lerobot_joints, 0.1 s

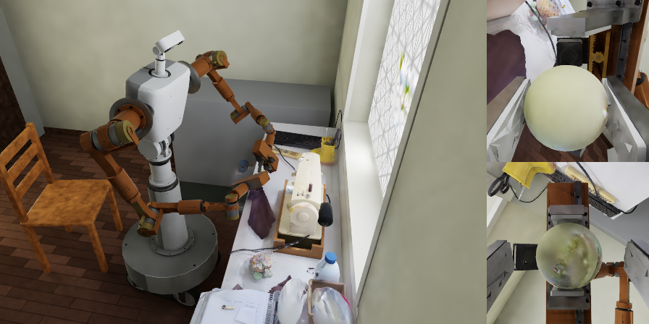R joints 123 -105 -86 -78 68 69 69, 405 58 168, 14 97 -21, -84 0 -54, 52. L joints 58 73 -54 -97 -92 33 5, 406 78 167, 13 -97 -20, -52 -24 82, 31. Camera 791 -1241 1163, -28 78 -56, 94 34 0
{"right_j1.pos": 123.2, "right_j2.pos": -104.6, "right_j3.pos": -85.9, "right_j4.pos": -78.3, "right_j5.pos": 68.4, "right_j6.pos": 69.0, "right_j7.pos": 68.7, "right_grip.pos": 62, "left_j1.pos": 57.5, "left_j2.pos": 72.5, "left_j3.pos": -53.6, "left_j4.pos": -96.8, "left_j5.pos": -92.2, "left_j6.pos": 33.2, "left_j7.pos": 4.6, "left_grip.pos": 37}

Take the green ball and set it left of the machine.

{"right_j1.pos": 122.0, "right_j2.pos": -100.3, "right_j3.pos": -87.4, "right_j4.pos": -84.7, "right_j5.pos": 66.6, "right_j6.pos": 70.0, "right_j7.pos": 73.9, "right_grip.pos": 62, "left_j1.pos": 59.8, "left_j2.pos": 68.1, "left_j3.pos": -54.4, "left_j4.pos": -100.5, "left_j5.pos": -89.6, "left_j6.pos": 32.2, "left_j7.pos": 0.6, "left_grip.pos": 24}
